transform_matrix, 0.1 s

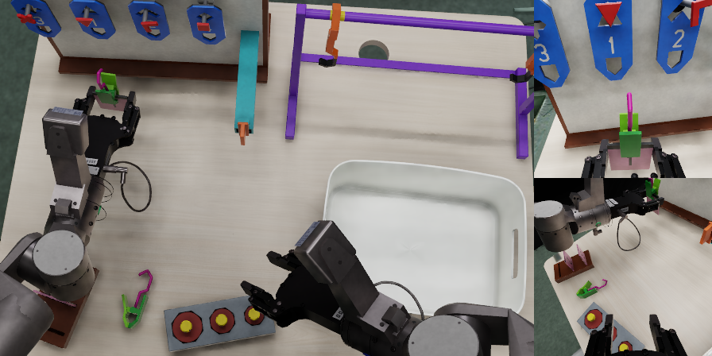R 240 20 164, 36 74 -57, 79 -57 -23, 43. L 482 256 107, 96 -7 -26, -8 -100 -2, 49. Camera 124 9 975, 28 2 -96, 7 -100 0
right matrix: 0.494 0.790 0.364 0.240 0.368 -0.569 0.735 0.020 0.788 -0.229 -0.572 0.164; gripper: 0.043
left matrix: 0.258 -0.076 0.963 0.482 -0.041 -0.997 -0.068 0.256 0.965 -0.022 -0.260 0.107; gripper: 0.049

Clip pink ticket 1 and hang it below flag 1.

right matrix: 0.495 0.789 0.363 0.240 0.368 -0.569 0.735 0.020 0.787 -0.230 -0.572 0.164; gripper: 0.044
left matrix: 0.250 -0.006 0.968 0.500 -0.004 -1.000 -0.005 0.262 0.968 -0.003 -0.250 0.110; gripper: 0.039
